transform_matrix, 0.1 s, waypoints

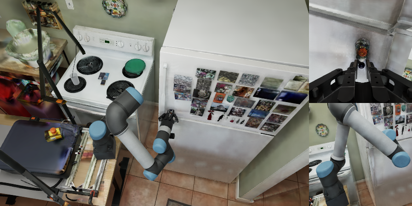R 484 51 299, 34 92 -20, -92 28 -26, 15. Camera 326 -713 1481, 4 58 -81, 100 -6 0
matrix: 0.181 -0.923 0.338 0.484 -0.267 0.285 0.921 0.051 -0.946 -0.257 -0.195 0.299; gripper: 0.015

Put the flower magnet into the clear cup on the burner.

matrix: 0.183 -0.922 0.341 0.484 -0.270 0.287 0.919 0.051 -0.945 -0.260 -0.196 0.299; gripper: 0.000
